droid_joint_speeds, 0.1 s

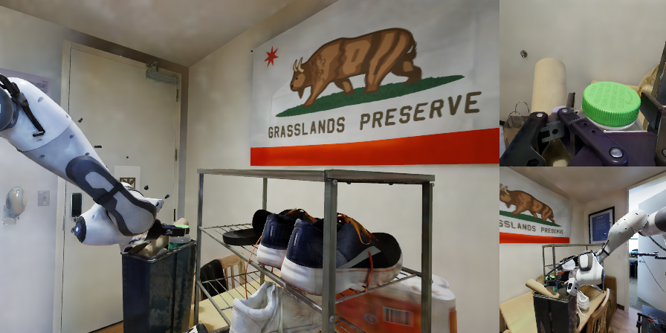R joints 21 14 8 -116 -155 149 -22, 671 340 398, 94 28 -18, 28 -96 0, 74. Camera 264 -512 624, 66 75 2, 75 -66 3

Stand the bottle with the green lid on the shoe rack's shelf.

[0.00, 0.00, 0.00, 0.00, -0.01, 0.00, 0.01, 0.20]
